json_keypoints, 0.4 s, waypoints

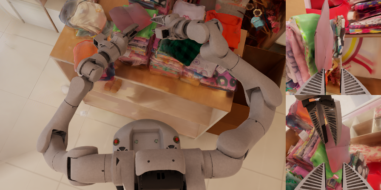R 631 -30 423, 57 49 -66, 69 16 71, 37. L 639 57 381, 77 -55 -32, 27 -18 95, 35. Camera -49 48 1365, 34 -1 -94, -4 -100 0
{"right": {"points": [561.8, -87.8, 502.1, 611.1, -34.0, 402.7, 650.2, -25.1, 443.3]}, "left": {"points": [546.6, 122.8, 420.2, 646.4, 51.9, 407.2, 631.7, 62.0, 355.3]}}

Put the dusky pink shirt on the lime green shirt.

{"right": {"points": [562.3, -88.0, 502.4, 611.6, -34.1, 403.1, 650.4, -25.3, 443.2]}, "left": {"points": [548.2, 120.9, 420.2, 649.6, 51.7, 405.7, 632.2, 63.8, 349.7]}}
